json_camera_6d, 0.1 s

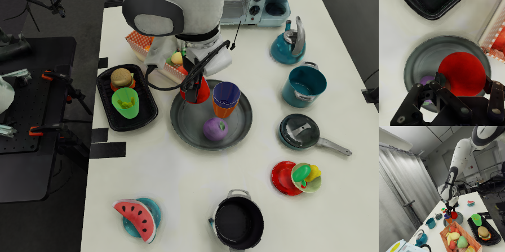R 19 -103 694, 0 43 90, 25 -87 42, 75. Camera 692, 0 -45 -89
{"arm": {"position": [0.019, -0.103, 0.694], "rotation": [-0.969, -0.220, 0.109, 0.246, -0.873, 0.421], "gripper": 0.075}}

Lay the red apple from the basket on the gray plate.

{"arm": {"position": [0.018, -0.081, 0.711], "rotation": [-0.970, -0.218, 0.107, 0.243, -0.866, 0.438], "gripper": 0.036}}
